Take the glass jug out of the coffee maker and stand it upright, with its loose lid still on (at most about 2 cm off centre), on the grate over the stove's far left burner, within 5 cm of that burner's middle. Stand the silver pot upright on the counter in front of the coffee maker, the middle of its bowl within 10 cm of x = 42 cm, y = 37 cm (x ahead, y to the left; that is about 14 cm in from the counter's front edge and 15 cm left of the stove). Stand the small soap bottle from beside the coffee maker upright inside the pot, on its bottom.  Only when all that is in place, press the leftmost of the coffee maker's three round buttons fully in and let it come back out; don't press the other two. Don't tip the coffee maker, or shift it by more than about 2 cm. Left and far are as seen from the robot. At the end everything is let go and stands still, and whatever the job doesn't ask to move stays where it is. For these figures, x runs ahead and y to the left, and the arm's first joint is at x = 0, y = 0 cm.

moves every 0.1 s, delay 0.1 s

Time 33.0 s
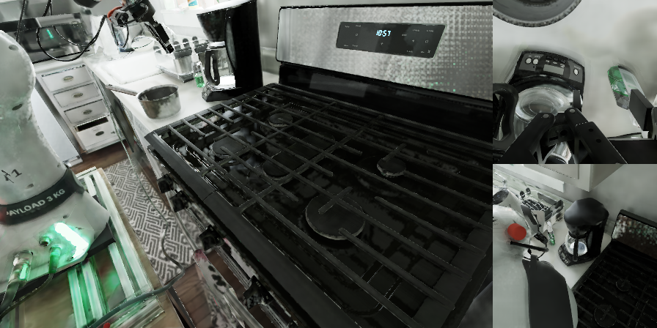C537 R423542497530593523448496585057e405439371

R503502583504524481500
R506505568503519485500
R508506555503515487500
R510508539502511491500
R511508526501507493500
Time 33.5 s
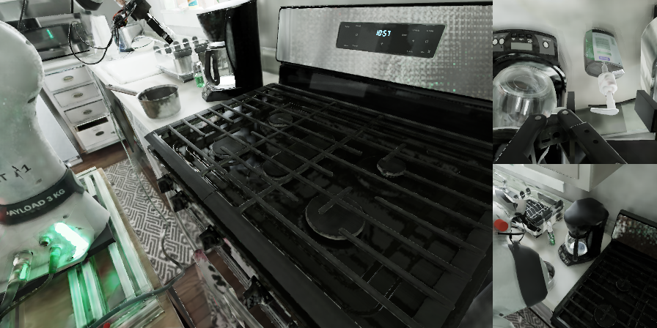C537 R420540519550585517468499595063e399454390

R510508517501505495500
R509507511500504496500
R508507508500503497500
R507507507500503497500
R505508507500502497500
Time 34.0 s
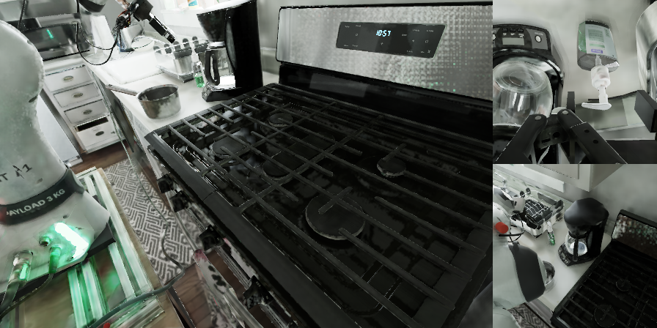C537 R422540523553583516472500596063e398459395

R503506506
R501503504
R500499502
R500497500
R500497499
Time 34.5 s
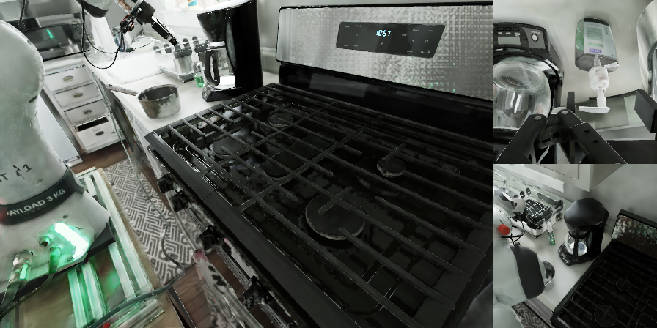C537 R423542525556582515473500596063e397463397

R500498498
R500499497
R500500497
R500500497
R500500497
R500500497
R500500497
R500500497
R500500497
R500500497
R500499498
R500498498
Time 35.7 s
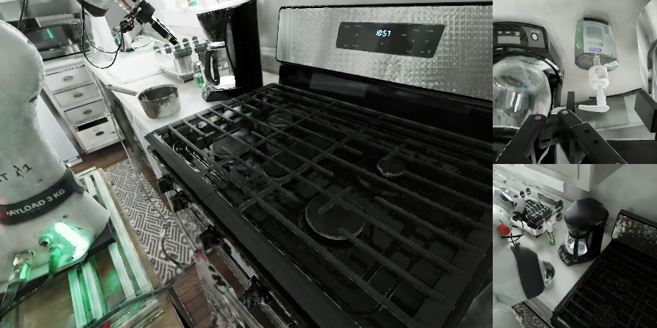C537 R423542525556582515473500596063e397463397

hold
hold
hold
hold
hold
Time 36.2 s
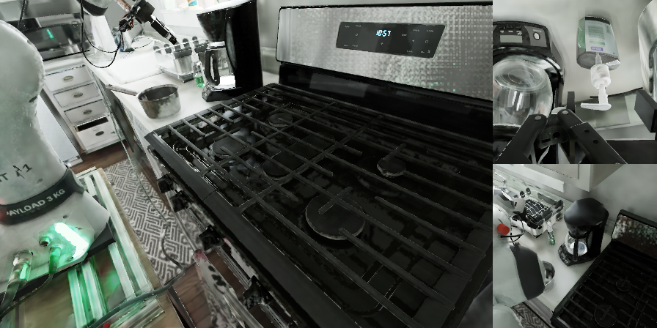C537 R423541524556582515473500596063e397462397

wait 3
R505507504
R510512506
R518522511
R525531516
R528538520501499501495
R530541523501499501495
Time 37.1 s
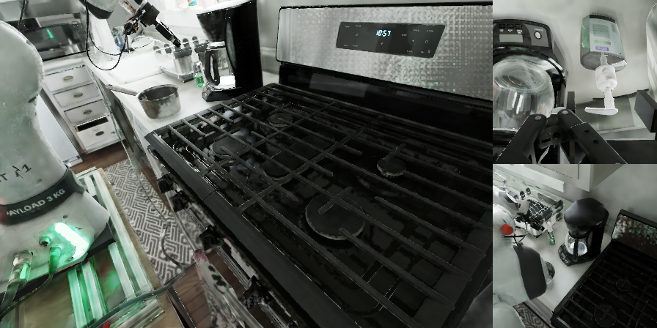C537 R428546524555582514474501597063e399463398

R526537523501499500495
R523533523
R517527521
R513522520
R508514518
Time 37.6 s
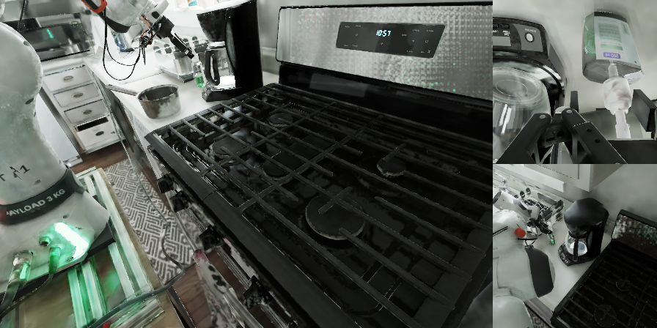C537 R436558527555582513474502597057e402470402

R505509516
R503505514
R503503513
R503503512502499500460
R502503511502499500460
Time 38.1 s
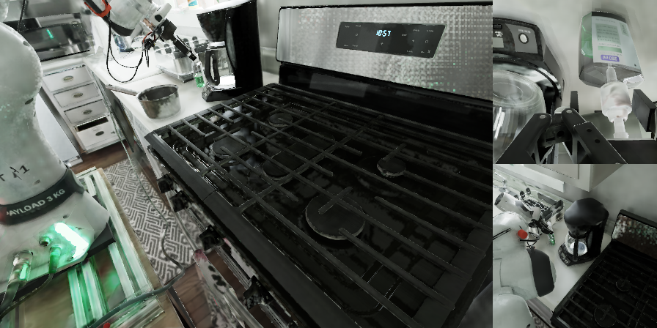C537 R437560528555582514474501596056e403473403

R502502509501499500460
R502501506501500500460
R501499503501500500463
R500499500500500500471
R500499499500500500472
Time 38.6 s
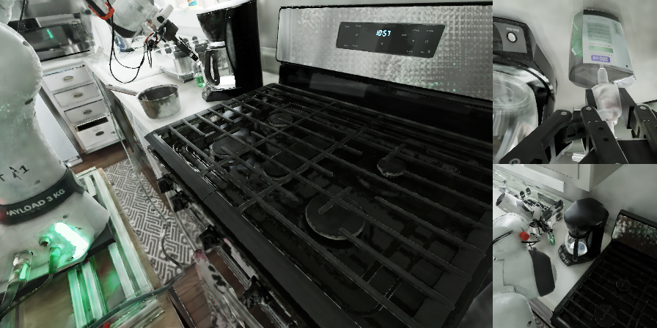C537 R438561531555582515473500596028e403475404

R500499499500500500472
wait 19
R498490495
R497481492
R494465486500502500490
R492453480
R487441469499503500490
R483434458498504500490
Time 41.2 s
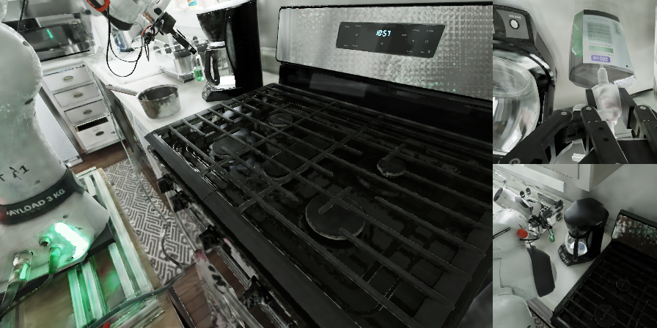C537 R438552530555582517473498596028e403469401

R476440441497505500490
R471449427497506501490
R467468414497507501490
R466483406497508501490
R466493401498508501490
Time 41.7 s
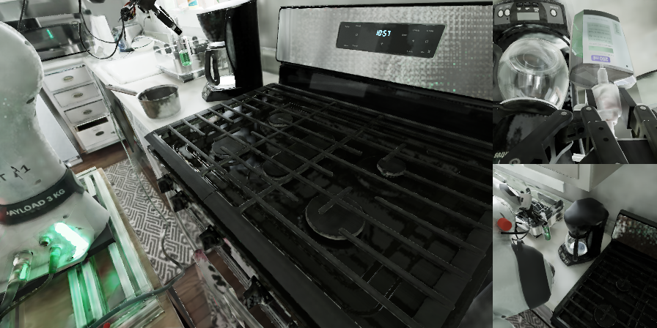C537 R431532514556582515476498597028e400451387

R467497400498508500490
R469496401499507499490
R470494403500507499490
R474505412500507499490
R478518422501506499490
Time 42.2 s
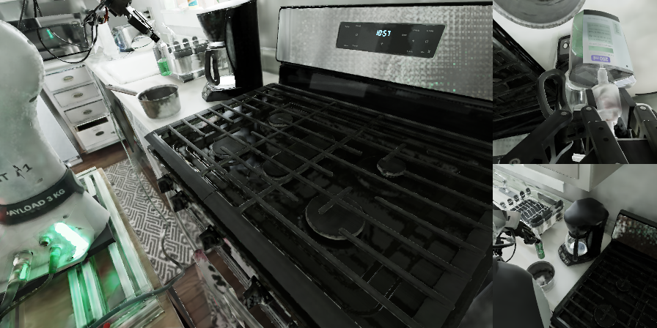C537 R418532483555583510482500598028e398436366

R487536446501505499490
R494550468501504499490
R498552487502503500490
R500549498502502500490
R501540505
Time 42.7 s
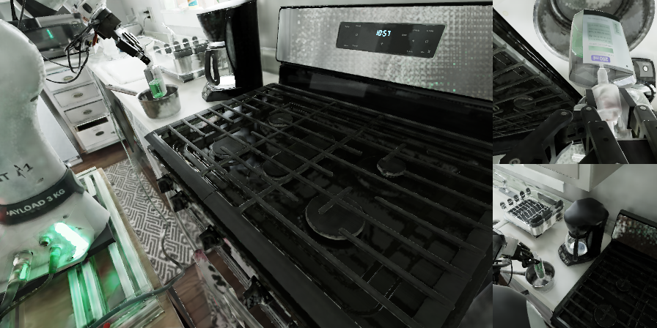C537 R413546465557582507485502599028e397432358

R502532508502503500490
R502524509502503500490
R502518510502503500490
R502514510502503500490
R503511509502502500490
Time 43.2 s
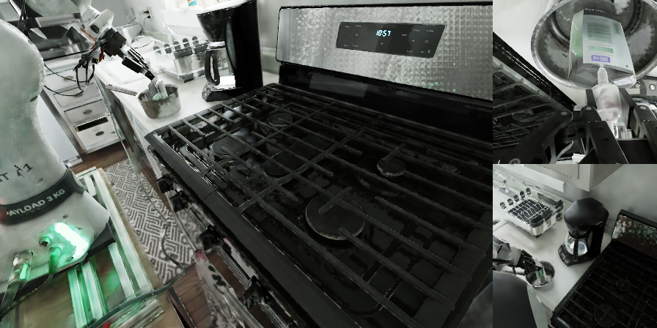C537 R413557464557582507485502599028e397434363

R503509510502502500490
R503507509502502500490
R503505509502503501490
R503504509502503501490
R503502509502503500490
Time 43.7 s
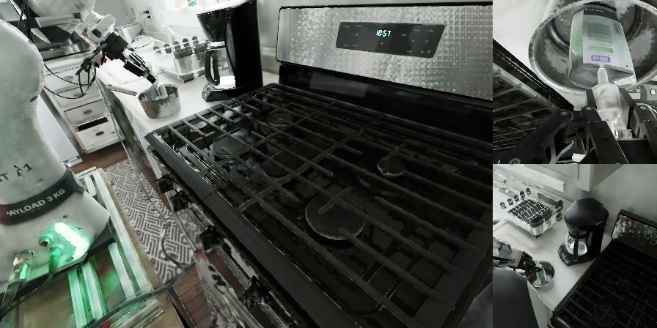C537 R413559465557582507484502599028e397435365

R503502508502503500490
R502502508502503500532
R502502508502502500532
R501501508501501500532
R501501506500501500524
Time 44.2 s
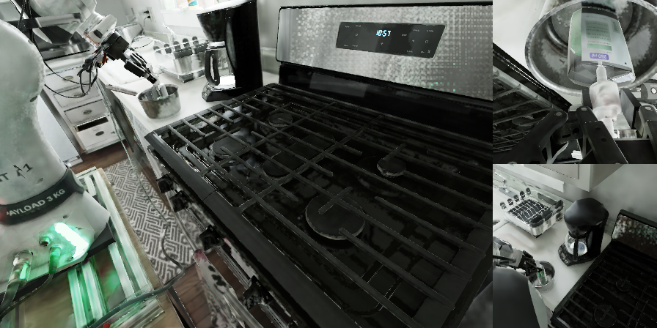C537 R414559466557582508486500599040e397435366

R500502503500500500515
R500502501500500500507
hold
hold
hold
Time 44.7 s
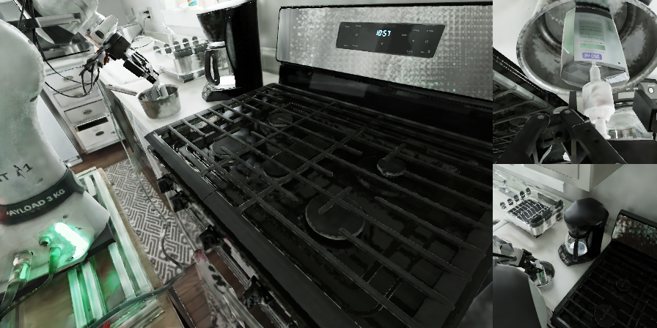C537 R414560467557582508487500599060e397436367

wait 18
R495491498
R490483497
R481469495
R473457493
R472445489497498502500
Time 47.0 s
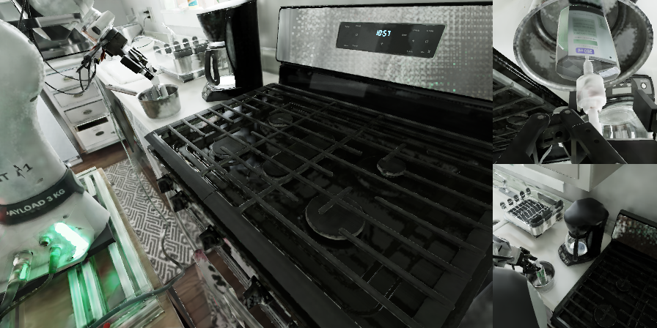C537 R411555468557582510486497599060e397435364

R473437488495495503500
R499449490493486507495
R524464491491478510495
R547481491490472511493
R559492492491469512500
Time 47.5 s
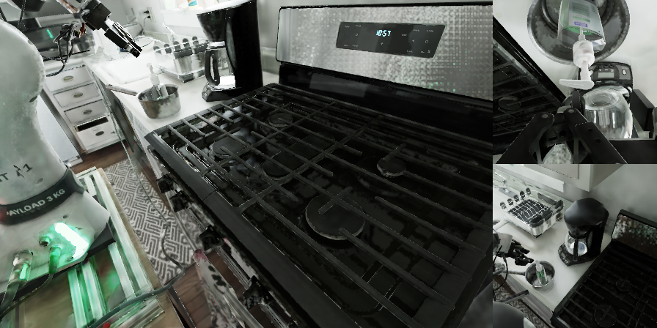C537 R409537467551585516472499596054e397430351

R563496493493467510500
R560496494495466509500
R558496496496465506500
R558495498498464504500
R557495501499465501500
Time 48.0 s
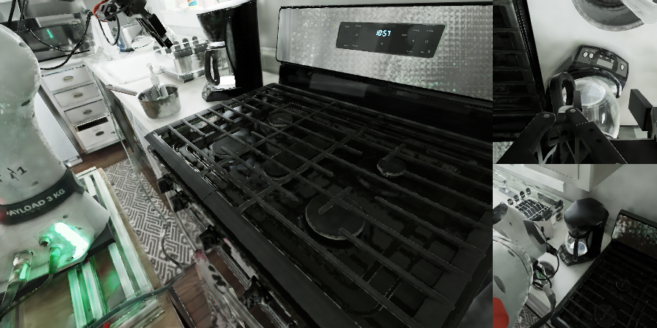C537 R434534467533590527436500577052e403428342

R557496502501465499500
R550497503502469498500
R544499504502473497500
R533501505501479497500
R524503507501484497500
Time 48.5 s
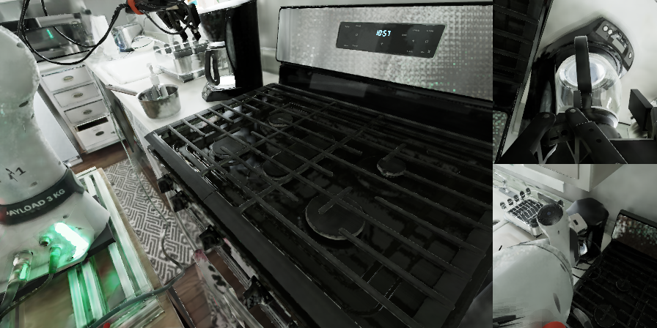C537 R455531466522589540412500548052e407428340

R512505508500489498500
R505506508500493499500
R500506508499496500500
R499505508499497501500
R499505507
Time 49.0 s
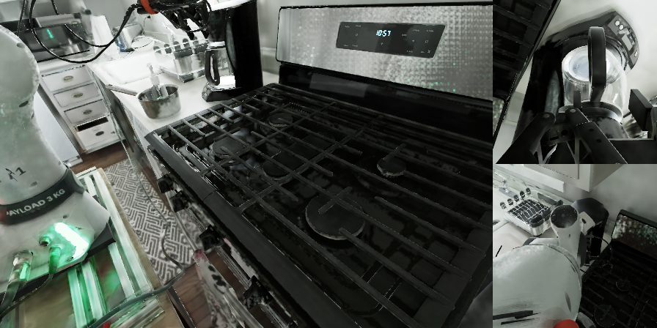C537 R460531466520588543408502539052e408428341

R500505507
R501504507
R502502507
R502500506
R501499503
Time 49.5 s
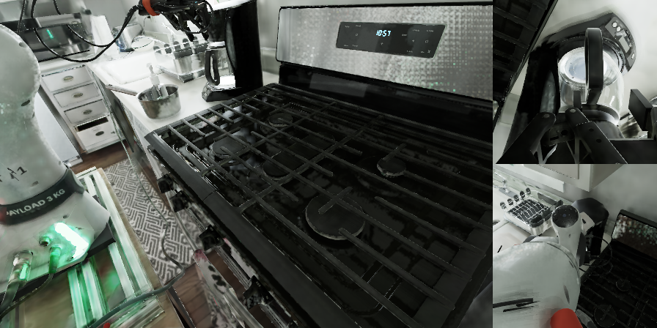C537 R460533468518588543407501537052e408428342

hold
hold
R500499498
R499500498
R499500498
R499500498
R499500498
R499500498
R499500498
R499500498
R499500498
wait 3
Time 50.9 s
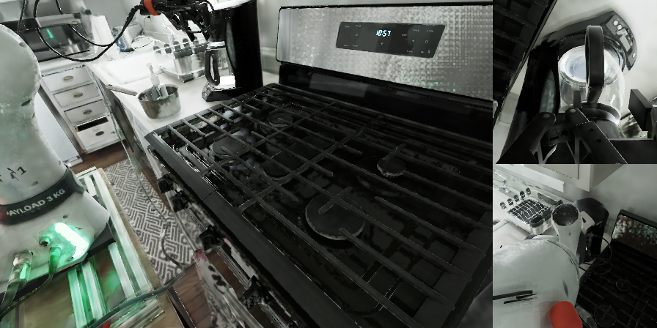C537 R460533468518589543407502537052e408429344

hold
R501507503
R503515507
R506529513
R509541520
R511547527
R513549531501499497500
R513544531501499497500
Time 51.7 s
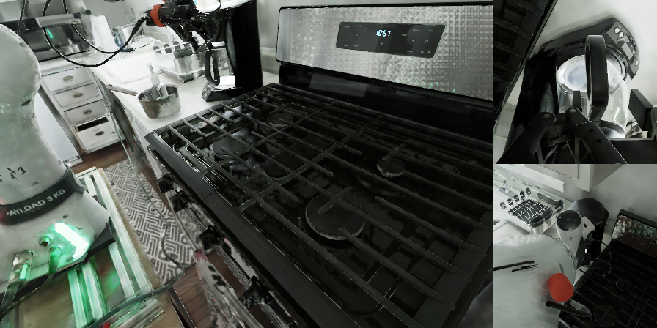C537 R461542470516589542407500538052e409430351

R513539529502499497500
R514531525502499497500
R514526521502499497500
R513517516502499497500
R510510513502500497500
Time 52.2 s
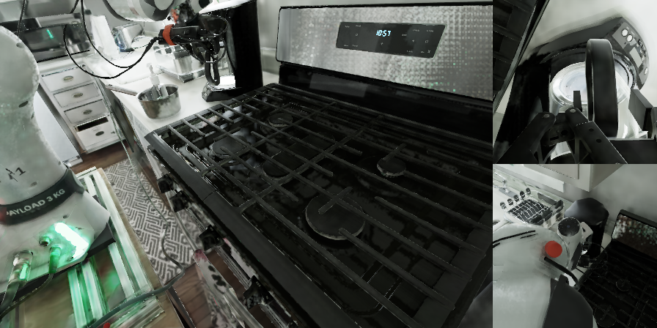C537 R462554477517590541407500537052e410435364

R508505510502500498500
R507503509
R506503508502500498460
R506504507502500498460
R505504506501500498460
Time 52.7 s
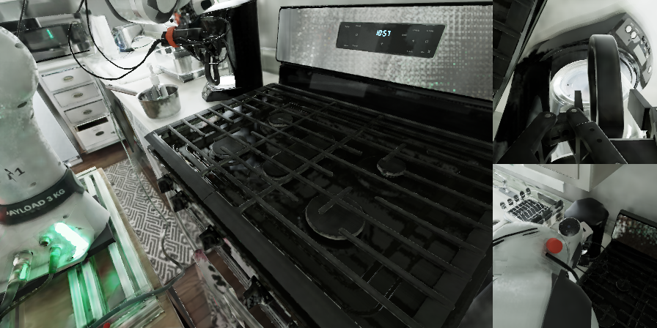C537 R464555478517589542407501537046e411436366

R504504504501500499460
R503502502500500499469
R501500501500500499477
R500500500500499500479
R500500500500499500479
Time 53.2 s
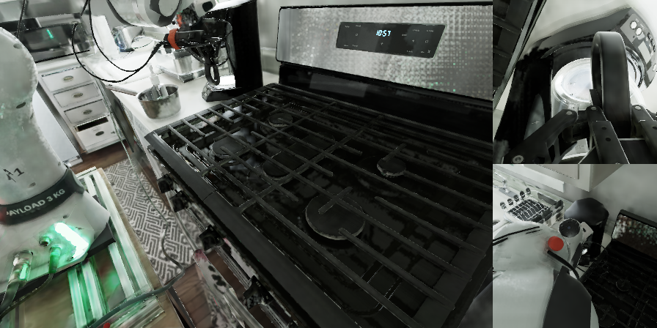C537 R465556480518589543407501537021e411437368

R500500500500500500479
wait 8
R499497499
R498494499500500500490
R489494493500496500490
R480494487500492500490
R469493480500488500490
R460493473500486500490
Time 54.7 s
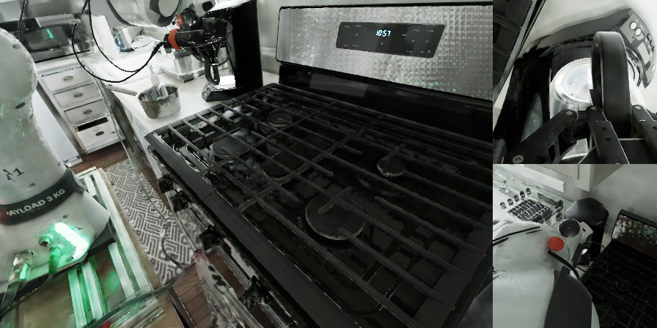C537 R464556480518588543406502534021e411437367

R458492463500483501490
R458491455500480501490
R473488444500477500490
R487486436499475500490
R503483430499474500490
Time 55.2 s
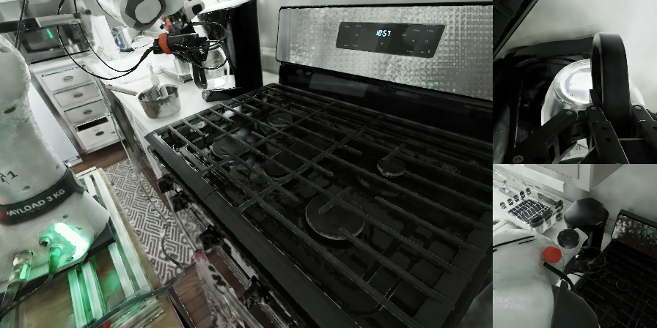C537 R453556471508588546401502514021e410433359

R512480429499473500490
R519478431501474500490
R521476433502475501490
R527475438502478501490
R531475442503480501490
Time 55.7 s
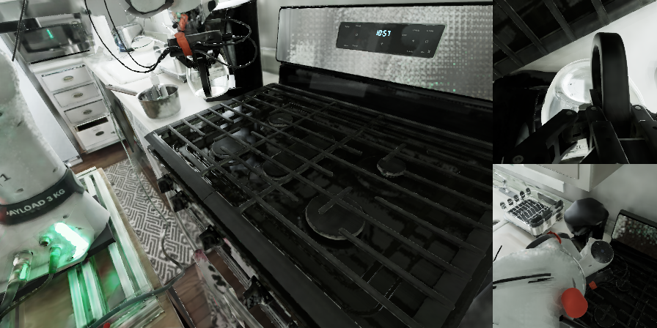C537 R462555448495590544401502485021e409429346

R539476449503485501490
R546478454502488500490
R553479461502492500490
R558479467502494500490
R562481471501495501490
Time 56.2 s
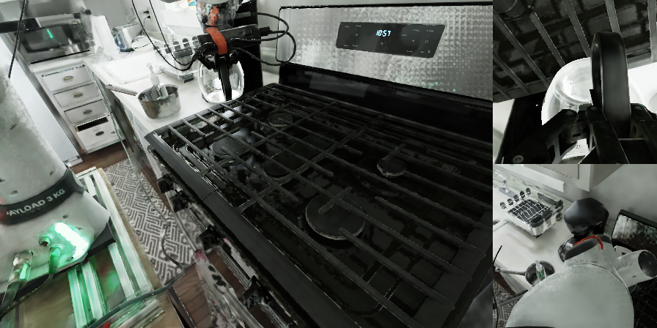C537 R480552429489589544404502472021e412429340

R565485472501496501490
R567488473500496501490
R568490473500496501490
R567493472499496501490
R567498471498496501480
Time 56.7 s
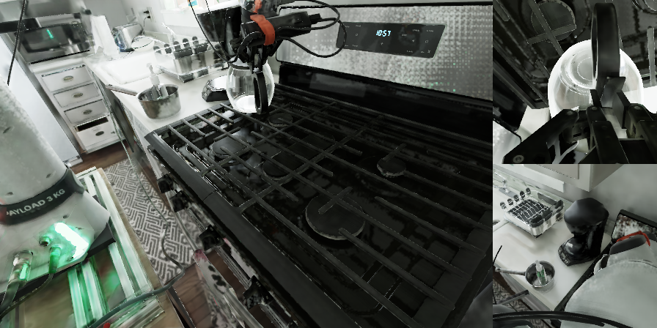C537 R505547419489588546404503471016e420431343

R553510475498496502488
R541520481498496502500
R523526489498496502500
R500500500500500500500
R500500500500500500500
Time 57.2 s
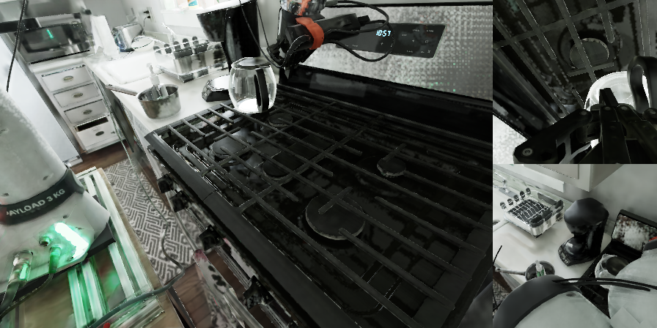C537 R523552410490590543404503471000e430435349

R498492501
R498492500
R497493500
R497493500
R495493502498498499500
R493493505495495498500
